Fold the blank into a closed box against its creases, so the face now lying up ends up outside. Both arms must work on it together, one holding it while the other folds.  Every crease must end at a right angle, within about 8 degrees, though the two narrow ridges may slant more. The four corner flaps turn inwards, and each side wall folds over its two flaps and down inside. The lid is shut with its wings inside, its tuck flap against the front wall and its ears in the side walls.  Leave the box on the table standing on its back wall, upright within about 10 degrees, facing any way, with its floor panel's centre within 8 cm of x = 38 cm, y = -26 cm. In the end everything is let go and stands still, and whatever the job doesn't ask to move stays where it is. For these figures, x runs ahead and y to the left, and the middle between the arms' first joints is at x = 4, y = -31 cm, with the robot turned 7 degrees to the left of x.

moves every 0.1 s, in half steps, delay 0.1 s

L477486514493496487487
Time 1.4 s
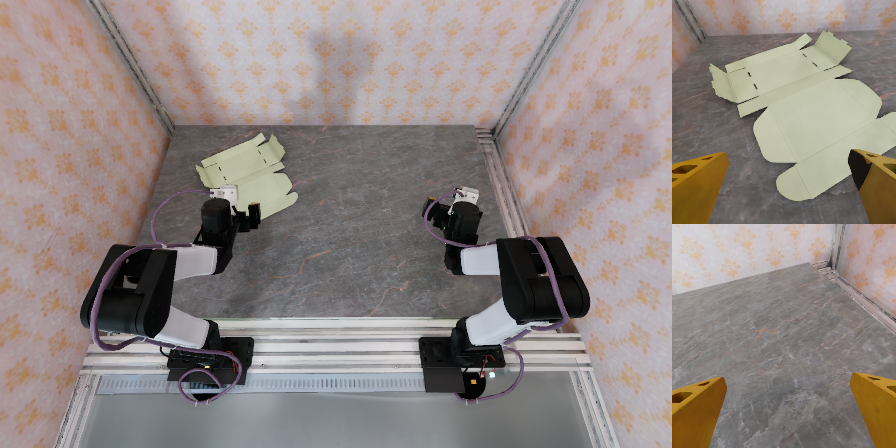C560 R582694379518542589597508477093 L426696379491548587600504508093

L457472527486492477487
L456464532488492476494
L457450536486492469487
L460456530482494464487
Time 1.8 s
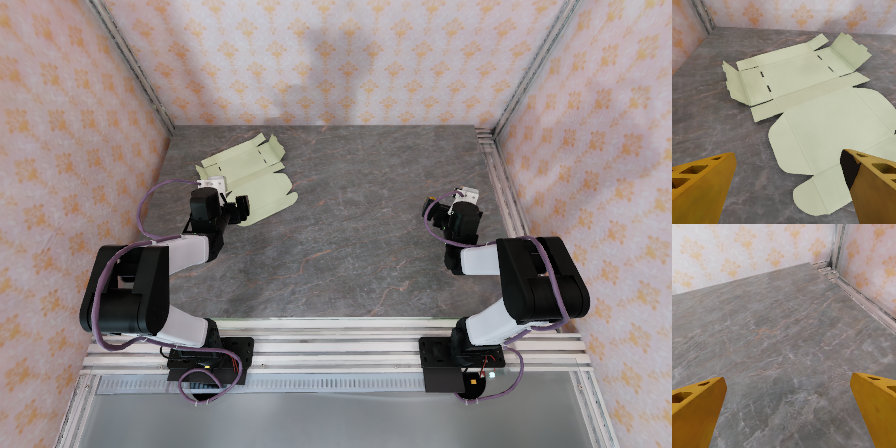C560 R582694379518542589597508477093 L419694383490554584599498514078

L463462525482494467493
L461462526481494466487
L463474522475494460487
L467484518477496464494
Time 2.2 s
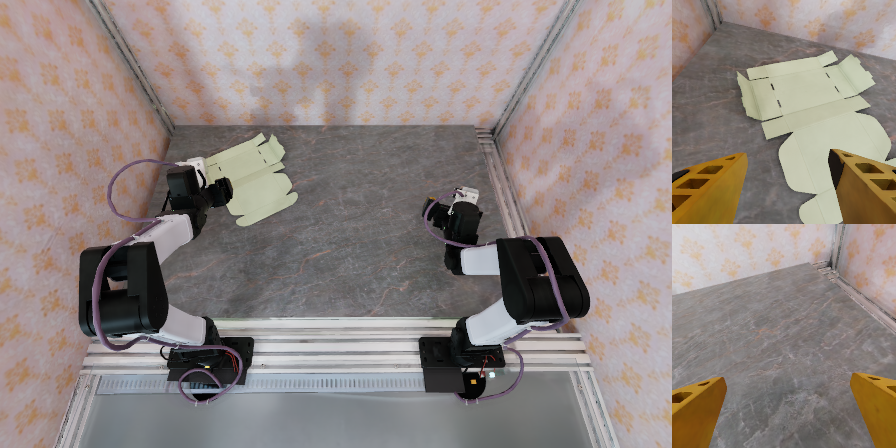C560 R582694379518542589597508477093 L411685389493559580597484520059

L460500522474494461489
L459520523470494457489
L470522518477494464494
L470518515478494466489
